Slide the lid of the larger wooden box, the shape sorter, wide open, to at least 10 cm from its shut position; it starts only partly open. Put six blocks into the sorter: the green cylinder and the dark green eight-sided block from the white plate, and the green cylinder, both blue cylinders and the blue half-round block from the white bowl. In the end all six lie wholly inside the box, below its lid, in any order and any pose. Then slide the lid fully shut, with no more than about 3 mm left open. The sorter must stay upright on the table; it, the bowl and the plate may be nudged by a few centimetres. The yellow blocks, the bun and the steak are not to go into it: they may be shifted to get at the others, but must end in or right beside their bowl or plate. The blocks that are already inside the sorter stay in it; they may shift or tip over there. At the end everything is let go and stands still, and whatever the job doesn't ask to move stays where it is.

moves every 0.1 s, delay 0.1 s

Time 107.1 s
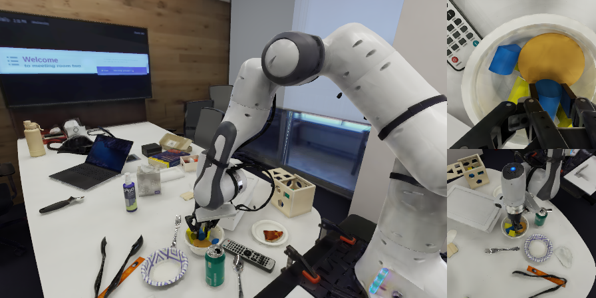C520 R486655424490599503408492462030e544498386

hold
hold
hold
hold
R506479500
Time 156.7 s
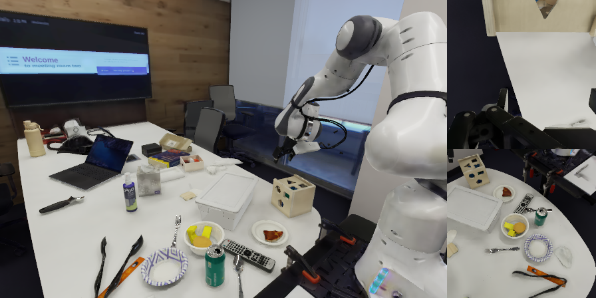C520 R580617517483593533410500456088e604485411

done
